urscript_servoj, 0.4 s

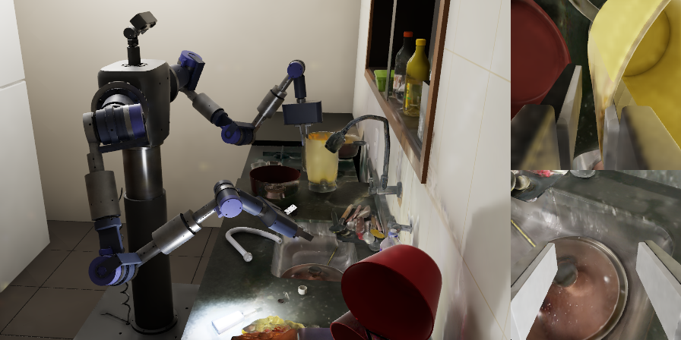R joints 99 -61 -75 -111 44 70 -10, 558 -355 124, 73 37 -58, 46 -89 0, 46. L joints 25 110 -101 -84 28 138 -84, 547 291 216, 13 -3 -99, 97 -19 13, 10. Camera 557 -1774 842, -10 93 -34, 99 10 0
servoj([1.7235, -1.0568, -1.3164, -1.9434, 0.7712, 1.2248, -0.1820]) # right
rq_move(123) # right
servoj([0.4290, 1.9241, -1.7610, -1.4715, 0.4924, 2.4028, -1.4732]) # left
rq_move(228) # left

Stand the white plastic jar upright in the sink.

servoj([1.7282, -1.0577, -1.3184, -1.9491, 0.7665, 1.2335, -0.1763]) # right
rq_move(126) # right
servoj([0.3633, 2.0033, -1.6849, -1.4015, 0.4398, 2.3678, -1.6778]) # left
rq_move(255) # left
